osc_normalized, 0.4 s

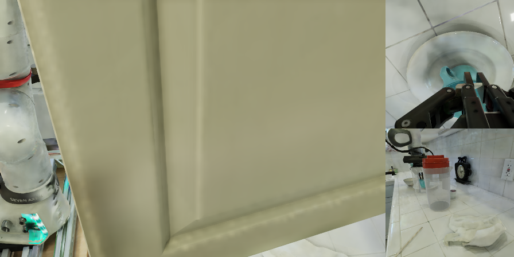R 537 236 104, 11 23 -97, -90 44 0, 12. Camera 285 -753 829, 10 75 -65, 99 -14 0

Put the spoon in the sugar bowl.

[-0.040, 0.000, 0.309, 0.006, -0.002, -0.015, 1.00]
